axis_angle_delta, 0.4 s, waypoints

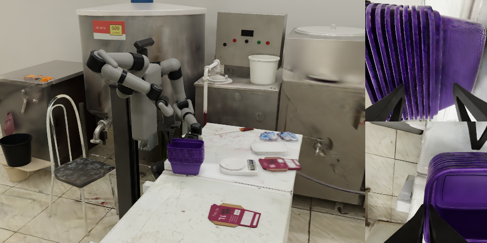R 297 -289 150, 1 0 -100, 98 18 1, 6. L 370 -210 74, 17 -98 -9, -2 9 -100, 56. Base. Camera 897 -1770 830, -32 88 -34, 94 34 0

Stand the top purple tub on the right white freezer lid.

right position: 0.0 -0.1 1.2; rotation: -0.49 0.87 -0.06 0.3; gripper: 0.0
left position: 0.0 0.0 0.1; rotation: 0.03 -0.94 0.34 0.1; gripper: 5.6
base: -0.1 -0.1 0.0
